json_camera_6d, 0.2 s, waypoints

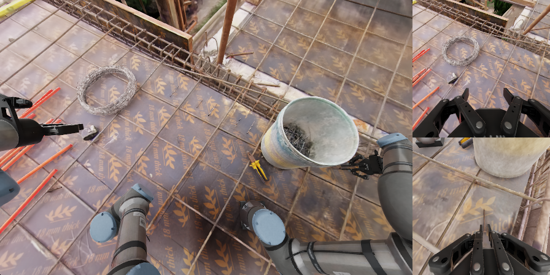R 799 174 807, -43 24 87, 9 -95 30, 16. L -495 -40 511, 3 -20 98, 100 2 -3, 87. Camera 886, -3 -30 -95
{"right": {"position": [0.799, 0.174, 0.807], "rotation": [-0.900, -0.208, -0.383, 0.091, -0.949, 0.302], "gripper": 0.016}, "left": {"position": [-0.495, -0.040, 0.511], "rotation": [0.009, -0.981, -0.196, 0.999, 0.015, -0.031], "gripper": 0.087}}

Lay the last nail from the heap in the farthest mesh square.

{"right": {"position": [0.790, 0.174, 0.810], "rotation": [-0.900, -0.210, -0.382, 0.092, -0.948, 0.304], "gripper": 0.015}, "left": {"position": [-0.495, -0.040, 0.511], "rotation": [0.009, -0.981, -0.196, 0.999, 0.015, -0.031], "gripper": 0.088}}
